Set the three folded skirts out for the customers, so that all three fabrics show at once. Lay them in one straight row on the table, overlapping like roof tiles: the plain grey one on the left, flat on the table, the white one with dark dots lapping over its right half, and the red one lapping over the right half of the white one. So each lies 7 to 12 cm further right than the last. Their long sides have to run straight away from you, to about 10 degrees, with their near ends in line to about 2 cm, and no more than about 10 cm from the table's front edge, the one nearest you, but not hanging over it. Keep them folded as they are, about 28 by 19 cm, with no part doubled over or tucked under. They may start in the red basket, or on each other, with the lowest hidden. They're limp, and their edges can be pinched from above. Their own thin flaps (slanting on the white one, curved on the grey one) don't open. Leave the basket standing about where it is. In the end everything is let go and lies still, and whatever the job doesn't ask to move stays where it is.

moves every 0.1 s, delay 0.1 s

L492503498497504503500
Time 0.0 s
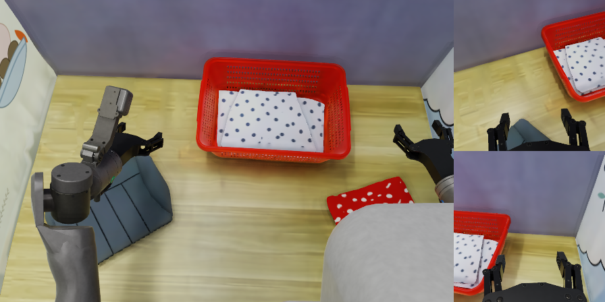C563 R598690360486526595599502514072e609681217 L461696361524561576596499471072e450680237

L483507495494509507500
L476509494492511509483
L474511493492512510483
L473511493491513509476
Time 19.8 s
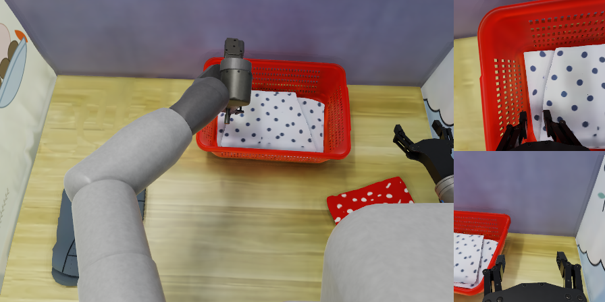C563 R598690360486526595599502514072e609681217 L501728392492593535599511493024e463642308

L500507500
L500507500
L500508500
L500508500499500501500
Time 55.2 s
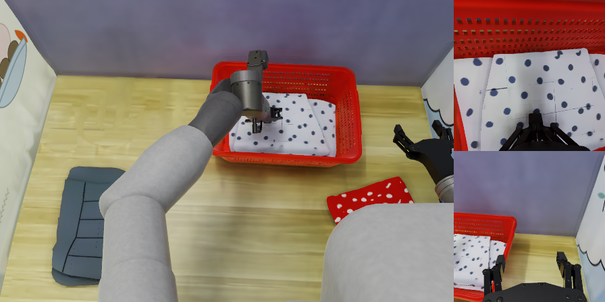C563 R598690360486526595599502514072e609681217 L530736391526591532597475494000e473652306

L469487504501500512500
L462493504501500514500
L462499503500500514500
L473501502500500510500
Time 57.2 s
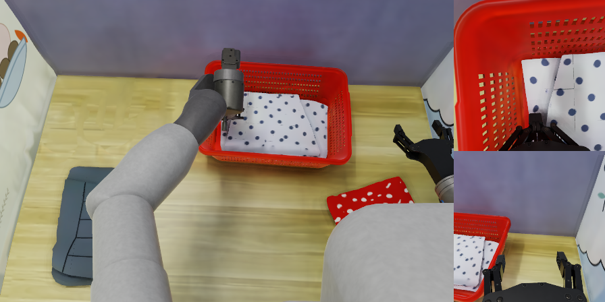C563 R598690360486526595599502514072e609681217 L503739394498594535600504494000e469651306

L499505498
L499503498
L499503498
L499503498
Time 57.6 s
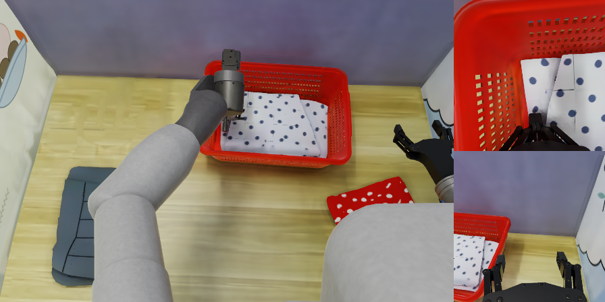C563 R598690360486526595599502514072e609681217 L503740394498594535600504494000e469651306

L499502498
L499502498
L499501499
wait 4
L501501500499500497500
L502501500499500494500
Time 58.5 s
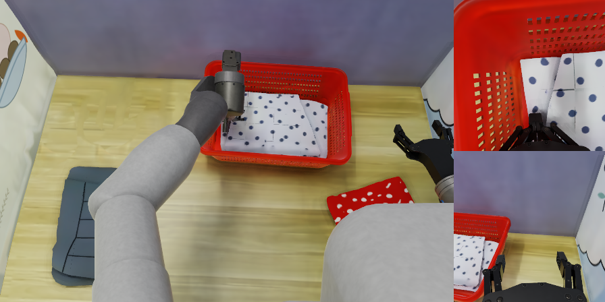C563 R598690360486526595599502514072e609681217 L503740394499594535600504493000e469651306

L503501501500500491500
L503501501500499490500
L503501501499499491500
L503501501499499491500
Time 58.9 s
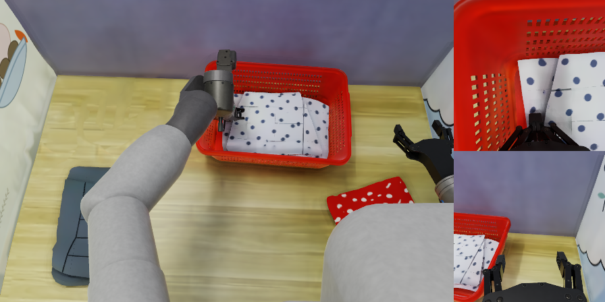C563 R598690360486526595599502514072e609681217 L505740394510593534599492493000e467651305

L503501501499500490500
L503501501499500490500
L503501501500499494500
L504501501500499497500
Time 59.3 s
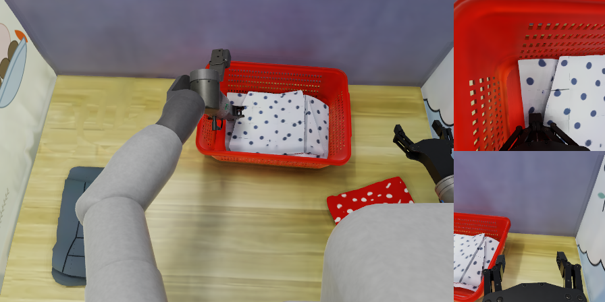C563 R598690360486526595599502514072e609681217 L508740395523592533597478493000e465651305

L506501501
L509501501
L509500501
L508499500500500501500
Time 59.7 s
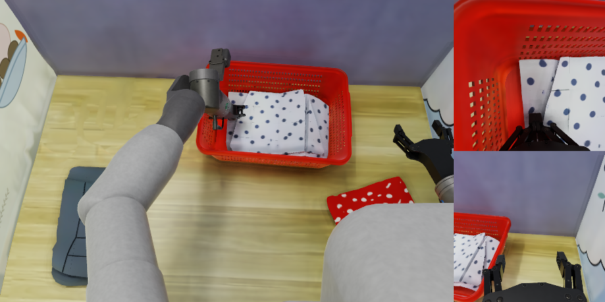C563 R598690360486526595599502514072e609681217 L508740395523591534597477494000e466651305

L506496501500500501514
L506493502500501501505
L504488503500501502508
L502485503501500503505
